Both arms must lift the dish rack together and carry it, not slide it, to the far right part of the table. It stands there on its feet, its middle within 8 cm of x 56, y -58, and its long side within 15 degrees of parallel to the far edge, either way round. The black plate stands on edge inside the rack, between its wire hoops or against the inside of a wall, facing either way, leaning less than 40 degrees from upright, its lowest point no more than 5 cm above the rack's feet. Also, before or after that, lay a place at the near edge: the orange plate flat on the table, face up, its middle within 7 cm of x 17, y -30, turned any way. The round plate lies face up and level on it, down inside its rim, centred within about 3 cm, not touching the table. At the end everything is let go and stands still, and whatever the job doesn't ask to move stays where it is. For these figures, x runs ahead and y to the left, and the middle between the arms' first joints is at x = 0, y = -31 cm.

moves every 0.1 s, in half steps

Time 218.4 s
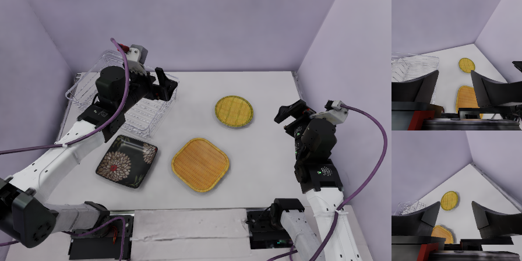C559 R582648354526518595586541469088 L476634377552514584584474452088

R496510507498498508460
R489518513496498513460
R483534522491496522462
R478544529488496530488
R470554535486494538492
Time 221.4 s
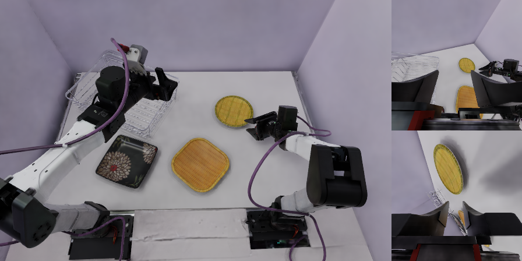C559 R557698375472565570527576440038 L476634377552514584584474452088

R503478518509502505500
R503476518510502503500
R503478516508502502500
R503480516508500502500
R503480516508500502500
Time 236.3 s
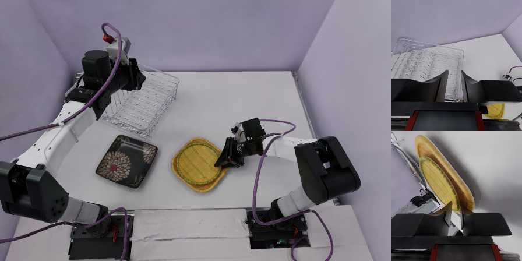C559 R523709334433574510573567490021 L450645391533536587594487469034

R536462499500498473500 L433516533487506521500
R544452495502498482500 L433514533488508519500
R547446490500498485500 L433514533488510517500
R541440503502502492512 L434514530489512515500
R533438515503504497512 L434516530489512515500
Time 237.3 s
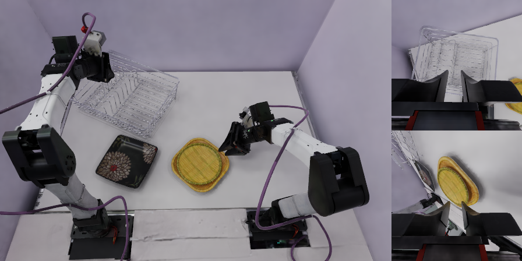C559 R527694344436574519573567486032 L417656406524556579596499471034

R450464593512522521500 L436518524494518506500
R443464595514520521500 L436518522496518507500
R438462598516520522500 L437518520496518507500
R437462600518520522500 L439518521498518506500
R439464600518522522500 L438518522498516506500
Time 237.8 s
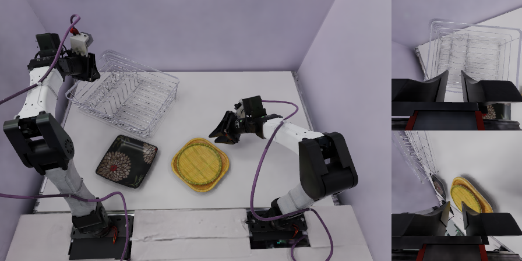C559 R517693357431566530563575481032 L401662411524561575595503468034

R438464602520522523500 L437522520500516506500
R438464604522524524500 L437522520500516506500
R437464606524526522500 L437524520502516507500
R437462608524526522500 L437524520504516508500
R436458610526528525500 L438526518504514508500
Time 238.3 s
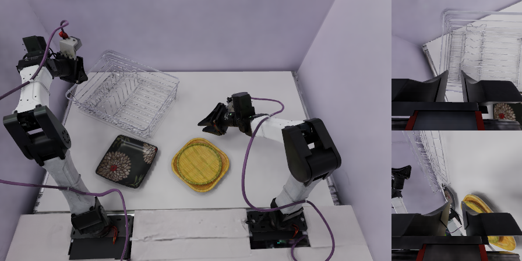C559 R506693371427555541551583479032 L385670415522564574594507466034

R436456610527530527500 L438526518506514508500
R438456609529532528500 L444526518505514510500
R437454608530532531500 L448526517505514510500
R438450609533534534500 L464522514503514509500
R443446601533534534500 L476518511504514508500
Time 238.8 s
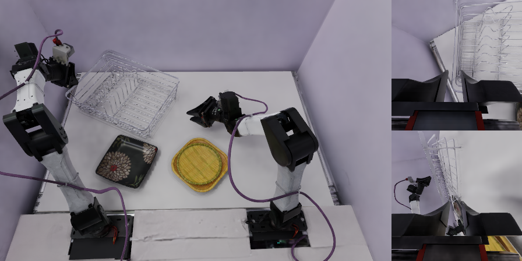C559 R494694385427541555536591480032 L371679417519565573592514464034

R456444585531530529500 L489508507503514503500
R465440577529530528500 L494500506506512502500
R471436571527528527500 L499496508506510502500
R475442566526526525500 L502494507504510499500
R481450555521522521500 L502496507504510499500
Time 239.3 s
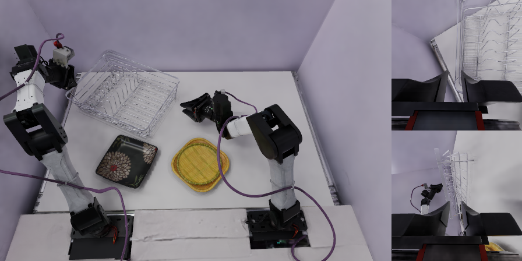C559 R488692394430526567522596485032 L369681418519566573591517461034

R485452548519522519500 L502494507504508499500
R486452544519520519500 L505494504503508497500
R487454542519520519500 L509488505505508497500
R487456540518518516500 L509488505505508497500
R490458539516518516500 L509488505503508497500
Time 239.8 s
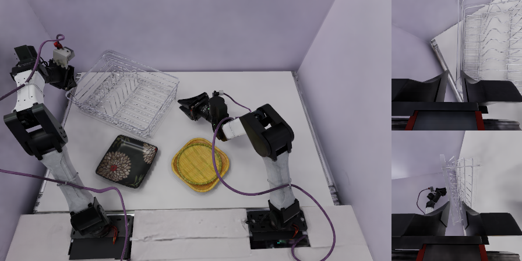C559 R485691398434518573514598488032 L369682418519566572590517461034

R490456537515518517500 L509488505504508495500
R494458532514516515500 L509490505504506495500
R496462526513514511500 L508496501501504496500
R499464523512510508500 L505500497
R499464523513510506500 L503502497
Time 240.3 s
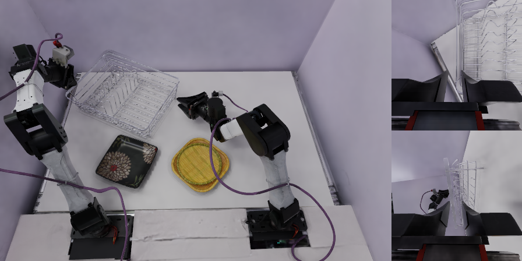C559 R484690399436514575509599490032 L370680418522565573589517459034

R500466521511508506500
R500468521509508505500
R499472516509506505500
R501482511506504502500
R501494504
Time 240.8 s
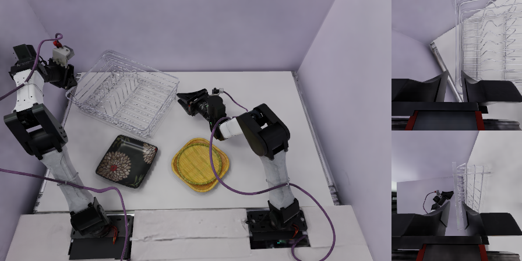C559 R484686402438509578507600494032 L370681418522565573589516458034

hold
hold
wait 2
R492502506 L502504507
R485504514 L505512510
R478506524 L507518517
